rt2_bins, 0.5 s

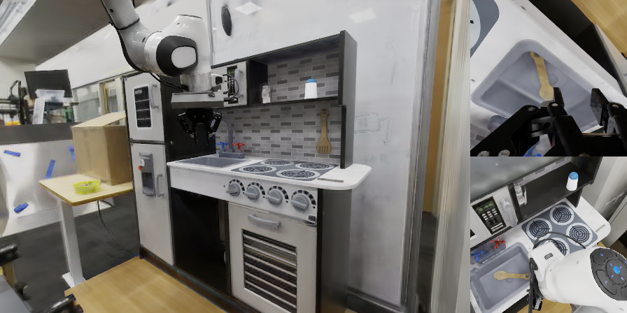R 667 41 93, 33 25 -91, -60 80 0, 36. Camera 109 -468 146, 82 56 -15, 56 -83 -3

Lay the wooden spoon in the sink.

0 128 128 128 128 128 128 153
